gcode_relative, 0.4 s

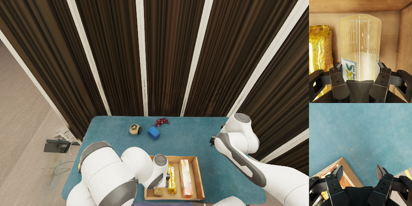R 365 -350 274, 0 0 -100, -47 -88 0, 66. L 214 14 45, -5 -1 -100, -5 100 0, 57. Camera -52 29 1120, 68 5 -73, 7 -100 0

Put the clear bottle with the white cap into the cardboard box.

T1 G91 G1 X0.0 Y0.0 Z0.0 A0.0 B0.0 C0.0 S66.1
T2 G91 G1 X-0.3 Y-1.3 Z-0.5 A0.0 B0.0 C0.0 S24.1
